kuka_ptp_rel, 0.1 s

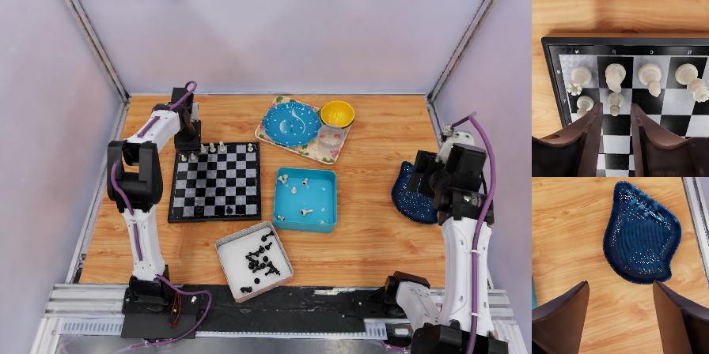R joints -15 52 56 -44 0 0, 254 -369 221, 74 -18 -65, -24 -97 0, 60. L joints -4 122 96 -43 -3 -6, 459 275 46, 35 2 -94, 5 -100 -1, 25. Camera -169 11 958, 51 2 -86, 2 -100 -2

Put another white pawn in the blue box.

R: GRIP(60.0)
L: PTP_REL {A1 -0.02, A2 -0.09, A3 -0.06, A4 0.01, A5 0.00, A6 0.00}
L: GRIP(25.6)
